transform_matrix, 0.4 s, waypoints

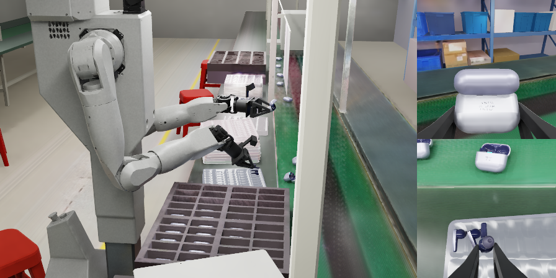R 518 194 52, 67 25 -70, 12 -97 -22, 14. L 586 310 268, 96 -29 1, -29 -96 0, 58. Camera 547 -1749 877, -10 93 -34, 99 11 0
right matrix: 0.727 0.124 0.675 0.518 -0.063 -0.967 0.246 0.194 0.683 -0.222 -0.696 0.052; gripper: 0.014
left matrix: -0.006 -0.294 0.956 0.586 0.001 -0.956 -0.294 0.310 1.000 0.000 0.006 0.268; gripper: 0.058

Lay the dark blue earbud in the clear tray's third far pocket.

right matrix: 0.725 0.135 0.676 0.521 -0.056 -0.966 0.253 0.200 0.687 -0.221 -0.692 0.042; gripper: 0.011
left matrix: -0.006 -0.294 0.956 0.586 0.001 -0.956 -0.294 0.310 1.000 -0.001 0.006 0.268; gripper: 0.047
